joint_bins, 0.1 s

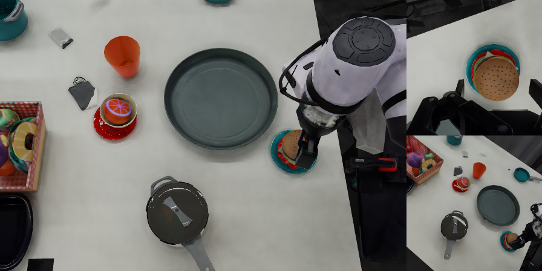R joints 3 0 10 -165 -1 164 25, 336 80 73, -2 -1 -100, 19 98 -1, 88. Camera 516 377 831, 3 -36 -93, -100 -7 0

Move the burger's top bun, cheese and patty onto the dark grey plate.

128 128 128 128 128 128 128 255
